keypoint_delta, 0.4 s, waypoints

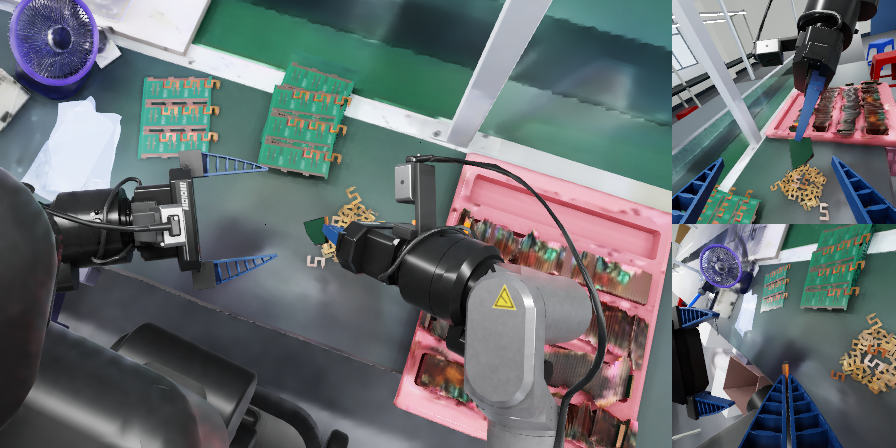R -5 682 171, -65 62 44, 73 66 15, 2. L -90 651 186, 98 15 15, 10 29 -95, 101. Camera 871, 0 97 26, 100 0 0

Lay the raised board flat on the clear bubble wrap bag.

R491483509479456509467453512 L500500500500500500500500500
